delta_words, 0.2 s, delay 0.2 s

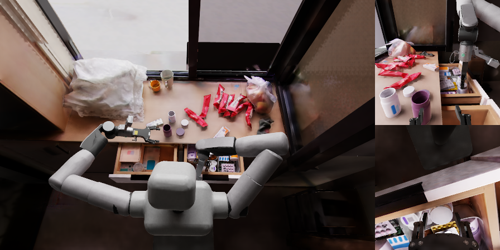R 81 1158 332, 0 100 1, -93 0 36, 57. L -173 1035 474, 97 26 0, 0 0 -100, 70. Camera 1298, 0 89 46, 100 0 0

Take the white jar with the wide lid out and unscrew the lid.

R left 1 down 10 near 1 tipnear 1 close 40 L right 8 down 3 near 23 cw 4 open 1
